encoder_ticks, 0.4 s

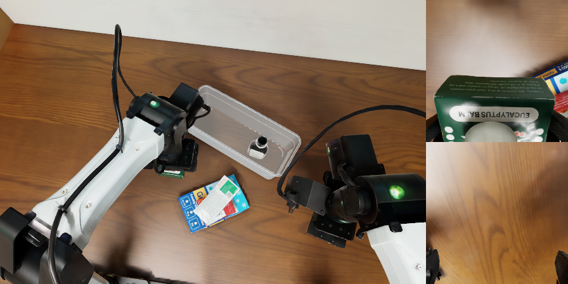R joints 12 82 75 -81 6 -65, 242 -217 189, 4 -10 -99, 97 -25 6, 83. L joints -22 106 88 -76 1 -22, 309 128 136, -6 3 -100, 0 -100 -3, 61. Camera 156 13 777, 33 4 -94, 13 -99 1
2186,2987,2900,1126,2115,1312,83,1798,3256,3050,1185,2056,1799,61

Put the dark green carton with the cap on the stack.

1984,2987,2935,1075,2044,1349,82,1587,3230,3002,1237,2061,1982,55
